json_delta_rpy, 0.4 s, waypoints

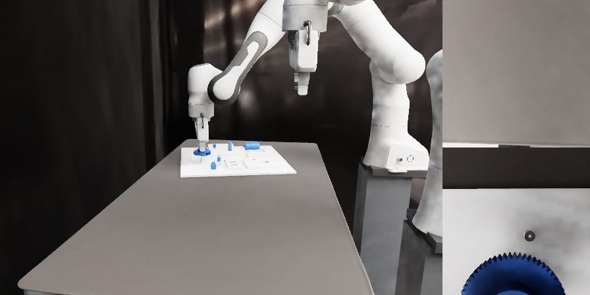R 637 -208 67, -1 0 -100, 24 -97 -1, 33. L 331 255 315, 1 -2 -100, 3 -100 2, 78. Camera 381 1052 374, 14 -96 -23, -99 -15 0

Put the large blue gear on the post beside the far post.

{"right": {"position": {"x": 0.3, "y": -0.5, "z": -6.9}, "rotation": {"roll": -0.1, "pitch": -0.1, "yaw": -0.1}, "grip": 0.36}}
